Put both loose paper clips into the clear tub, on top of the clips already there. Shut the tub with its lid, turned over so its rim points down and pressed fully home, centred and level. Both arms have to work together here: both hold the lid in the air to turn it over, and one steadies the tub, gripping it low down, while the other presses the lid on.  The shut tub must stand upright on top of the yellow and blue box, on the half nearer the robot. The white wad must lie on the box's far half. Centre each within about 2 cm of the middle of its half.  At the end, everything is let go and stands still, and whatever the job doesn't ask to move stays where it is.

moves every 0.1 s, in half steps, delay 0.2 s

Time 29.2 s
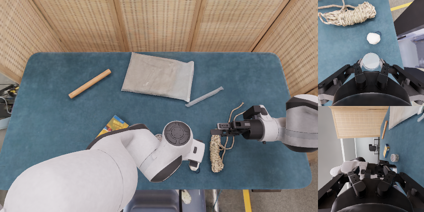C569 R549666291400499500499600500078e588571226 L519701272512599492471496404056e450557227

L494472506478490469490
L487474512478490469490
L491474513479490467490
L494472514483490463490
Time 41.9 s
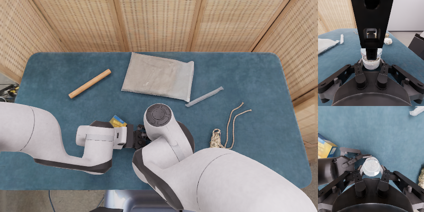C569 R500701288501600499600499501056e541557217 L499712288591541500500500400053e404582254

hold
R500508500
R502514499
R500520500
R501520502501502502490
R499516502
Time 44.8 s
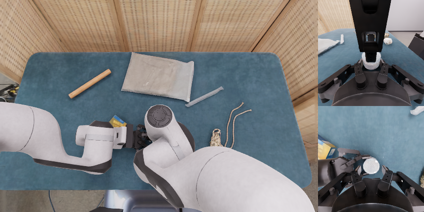C569 R500700289500600500600500500067e541557216 L498712288591542501500500400053e404581253

R546470467500514500500 L453442496
R536502474500510500500 L465472494
R533502479501510502500 L461490495
R538500474501516502500 L451500496
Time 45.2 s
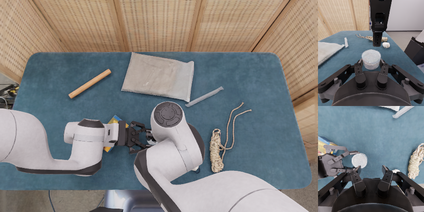C569 R507689284500600500600499493067e545551203 L492701289591542501501501400053e406571244

R550504466500518500500 L430496498
R543508470502518499500 L426494497
R529512479502516499509 L433498493
R532514482502516499509 L438498496
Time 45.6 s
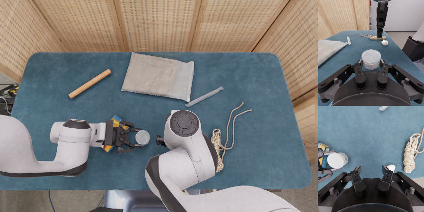C569 R515689279500600499598500482067e546549198 L479701289591542502501501400053e403568240

R533514479500518500506 L435496499
R532514480500518500500 L432496497
R530514481502516501500 L432496497
R532514480502516501500 L434496497
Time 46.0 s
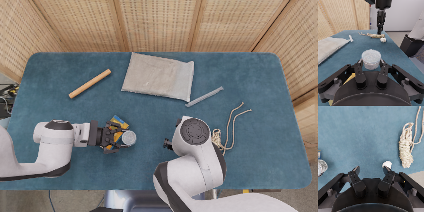C569 R522693274500600499595499469076e547548197 L465701289591542501501501400053e399567237

R533514478500516500500 L435496499
R532512480500516500500 L437496498
R517506488502510499500 L463498496
R519508486502510499500 L474498497
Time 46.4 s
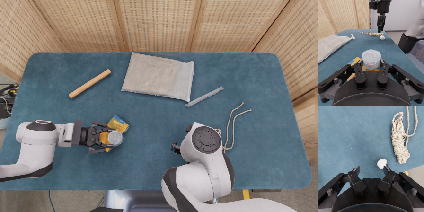C569 R529696270500600499591500458076e548548196 L450701289591542501501501400053e396567234

R524510482502516499500 L472500498
R521508487502510499500 L475500499
R520508490502508499500 L482500497
R518506490500510500500 L493504496
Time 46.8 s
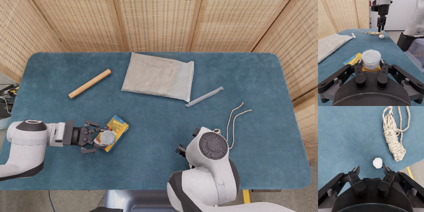C569 R533698267500600499587500450076e549548195 L443700289591542501501501400053e394568233

R521508487500510500500 L489504499
R517508488502508499500 L489508499
R510506491502508499500 L495510497
R512504492500508500500 L495512497
